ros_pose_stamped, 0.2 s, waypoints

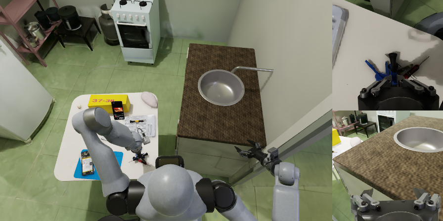R 294 -435 242, 74 34 -58, 41 -91 -1, 90. L 310 191 27, -1 0 -100, -92 -38 1, 11. Camera -110 8 1317, 52 -1 -85, -4 -100 -2
right_pose: {position: {x: 0.2937, y: -0.4346, z: 0.2420}, orientation: {x: -0.870, y: -0.182, z: -0.448, w: 0.102}}
right_gripper: {position: 0.0898}
left_pose: {position: {x: 0.3102, y: 0.1909, z: 0.0273}, orientation: {x: 0.831, y: -0.556, z: -0.001, w: 0.003}}
left_gripper: {position: 0.0113}

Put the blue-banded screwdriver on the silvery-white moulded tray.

left_pose: {position: {x: 0.3125, y: 0.1918, z: 0.0445}, orientation: {x: 0.831, y: -0.556, z: 0.001, w: 0.000}}
left_gripper: {position: 0.0000}
